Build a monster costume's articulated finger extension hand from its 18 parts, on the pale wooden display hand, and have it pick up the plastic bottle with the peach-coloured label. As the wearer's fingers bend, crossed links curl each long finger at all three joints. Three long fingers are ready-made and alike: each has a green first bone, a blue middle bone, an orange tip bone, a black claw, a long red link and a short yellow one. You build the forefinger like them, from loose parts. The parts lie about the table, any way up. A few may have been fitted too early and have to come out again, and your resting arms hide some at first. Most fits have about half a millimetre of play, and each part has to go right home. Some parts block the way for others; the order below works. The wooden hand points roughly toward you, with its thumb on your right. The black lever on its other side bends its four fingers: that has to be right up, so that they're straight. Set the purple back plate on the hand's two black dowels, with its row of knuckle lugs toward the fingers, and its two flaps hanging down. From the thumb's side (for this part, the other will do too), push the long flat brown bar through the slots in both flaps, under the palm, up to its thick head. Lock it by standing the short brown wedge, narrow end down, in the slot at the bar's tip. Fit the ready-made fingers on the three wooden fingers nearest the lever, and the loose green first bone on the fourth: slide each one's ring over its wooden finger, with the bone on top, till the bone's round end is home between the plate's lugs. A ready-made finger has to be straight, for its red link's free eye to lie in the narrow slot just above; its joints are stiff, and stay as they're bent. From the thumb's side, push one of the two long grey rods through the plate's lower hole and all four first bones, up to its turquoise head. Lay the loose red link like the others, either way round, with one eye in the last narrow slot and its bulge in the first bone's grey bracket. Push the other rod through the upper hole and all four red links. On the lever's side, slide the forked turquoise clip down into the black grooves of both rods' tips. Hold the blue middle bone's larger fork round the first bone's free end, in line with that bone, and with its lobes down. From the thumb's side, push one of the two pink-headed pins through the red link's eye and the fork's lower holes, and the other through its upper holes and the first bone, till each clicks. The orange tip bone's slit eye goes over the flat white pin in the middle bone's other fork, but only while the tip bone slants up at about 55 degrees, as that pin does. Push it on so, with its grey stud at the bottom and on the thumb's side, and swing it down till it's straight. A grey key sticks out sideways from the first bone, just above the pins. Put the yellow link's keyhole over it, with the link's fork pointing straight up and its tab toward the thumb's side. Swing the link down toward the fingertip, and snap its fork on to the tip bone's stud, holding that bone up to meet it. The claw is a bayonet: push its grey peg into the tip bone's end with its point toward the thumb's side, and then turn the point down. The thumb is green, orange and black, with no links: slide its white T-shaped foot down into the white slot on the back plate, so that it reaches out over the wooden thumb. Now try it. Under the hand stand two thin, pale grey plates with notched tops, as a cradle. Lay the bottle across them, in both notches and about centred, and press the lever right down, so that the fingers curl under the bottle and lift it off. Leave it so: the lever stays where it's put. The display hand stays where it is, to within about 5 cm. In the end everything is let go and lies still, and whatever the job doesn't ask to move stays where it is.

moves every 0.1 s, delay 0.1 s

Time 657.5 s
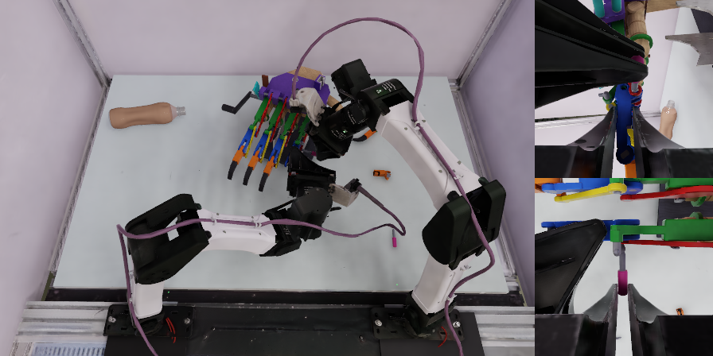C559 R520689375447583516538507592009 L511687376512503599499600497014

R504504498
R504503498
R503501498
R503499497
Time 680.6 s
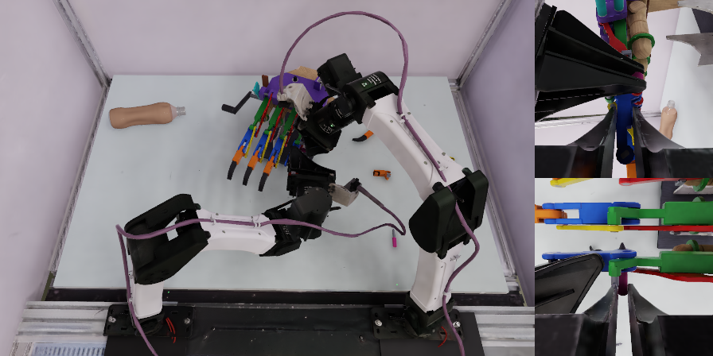C559 R515689378448584513538509592009 L510686376512503599499600497014

R499503502
R499502502
R499502502
R499502502
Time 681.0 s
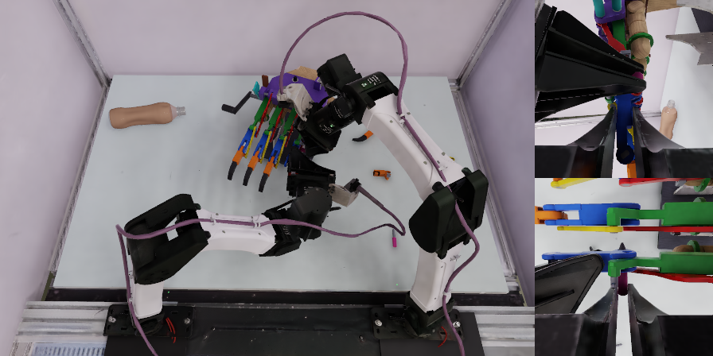C559 R515689378448584513538509592009 L510687376512503599499600497014

R499502502
R499502502
R499502502
R499502502
R499502502
R499502502
R499501502
R499501502
R499502502
R500502502
R499502502
R499501502
R499501502
R501501501
R503501499
R503501499501500499514
R502501500
R503501499
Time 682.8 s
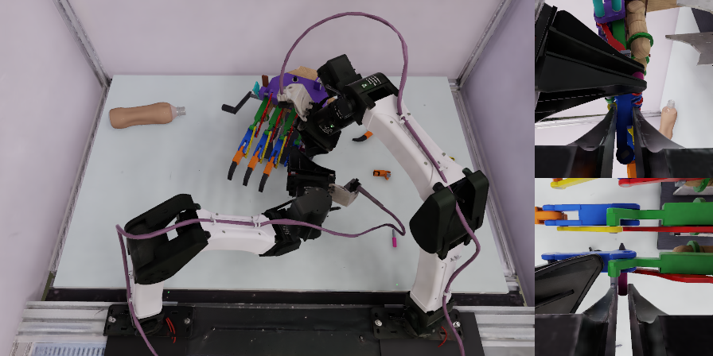C559 R514689379447583515538508592015 L510687376512503599499600497014

R506502493497500498490
R505502492497500498489
R505502493497500498491
R506502495498500497500
